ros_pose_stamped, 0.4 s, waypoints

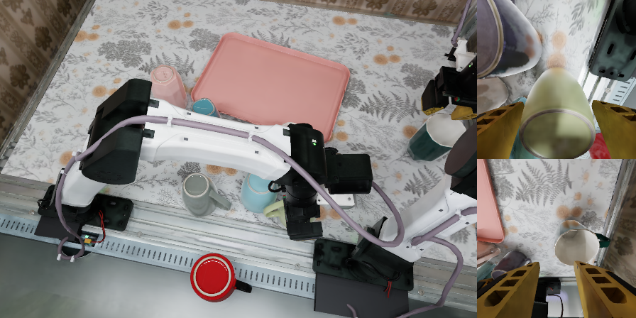R 302 -400 160, -2 1 -100, -1 -100 -1, 45. L 83 -155 68, 4 -15 -99, -97 -26 0, 93. Camera -119 -67 701, 40 8 -91, 20 -98 0
right_pose: {position: {x: 0.3018, y: -0.4004, z: 0.1603}, orientation: {x: -1.000, y: 0.003, z: 0.012, w: 0.004}}
right_gripper: {position: 0.0447}
left_pose: {position: {x: 0.0828, y: -0.1548, z: 0.0679}, orientation: {x: 0.791, y: -0.607, z: 0.061, w: 0.048}}
left_gripper: {position: 0.0927}

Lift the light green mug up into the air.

right_pose: {position: {x: 0.3015, y: -0.4003, z: 0.1635}, orientation: {x: -1.000, y: 0.001, z: 0.007, w: 0.000}}
right_gripper: {position: 0.0461}
left_pose: {position: {x: 0.0831, y: -0.1536, z: 0.0660}, orientation: {x: 0.792, y: -0.606, z: 0.058, w: 0.046}}
left_gripper: {position: 0.0930}
